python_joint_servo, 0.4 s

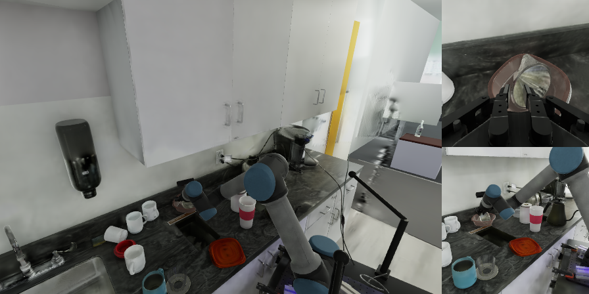R joints -165 -58 100 -176 -112 21, 712 233 101, 72 -19 -67, -26 -97 0, 22. Camera -241 757 852, 71 -60 -37, -65 -76 0
arm.servo_j([-2.883, -1.008, 1.745, -3.072, -1.948, 0.367])
arm.gripper.move(0.022)

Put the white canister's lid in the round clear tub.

arm.servo_j([-2.926, -1.318, 1.936, -2.964, -1.919, 0.334])
arm.gripper.move(0.060)
